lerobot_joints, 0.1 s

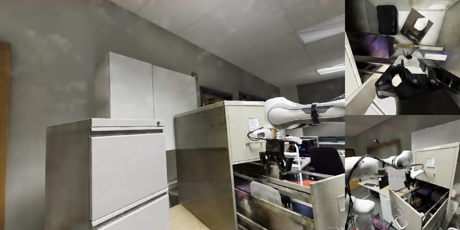R joints 23 -40 -49 -117 -29 96 -90, 336 -323 399, 11 -3 -99, -94 32 -12, 54. Camera 70 536 620, 73 -68 10, -68 -73 -5
{"j1.pos": 22.9, "j2.pos": -40.2, "j3.pos": -48.7, "j4.pos": -117.5, "j5.pos": -29.0, "j6.pos": 95.6, "j7.pos": -90.4, "grip.pos": 65}

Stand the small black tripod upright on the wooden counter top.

{"j1.pos": 21.9, "j2.pos": -40.5, "j3.pos": -50.6, "j4.pos": -123.0, "j5.pos": -30.6, "j6.pos": 102.1, "j7.pos": -88.9, "grip.pos": 65}
